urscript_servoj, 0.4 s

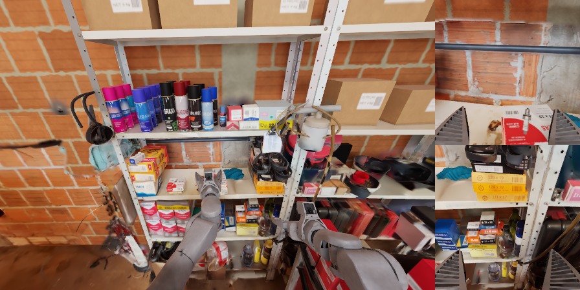R joints -96 -1 5 -136 2 -60 2, 360 -275 66, 77 -4 -64, -4 -100 1, 119. L joints 64 -1 26 -84 -9 10 32, 588 75 154, 98 8 -20, 9 -100 3, 119. Base. Camera -106 24 676, 89 0 -46, -1 -100 -2
servoj([-1.6772, -0.0207, 0.0948, -2.3799, 0.0272, -1.0498, 0.0367]) # right
rq_move(3) # right
servoj([1.1098, -0.0242, 0.4583, -1.4700, -0.1618, 0.1687, 0.5566]) # left
rq_move(3) # left
set_base([0.000, 0.000, 0.0000])

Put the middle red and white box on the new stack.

servoj([1.0743, -0.0032, 0.6765, -1.4616, -0.2649, 0.1723, 0.8137]) # left
rq_move(0) # left
set_base([0.000, 0.000, 0.0002])
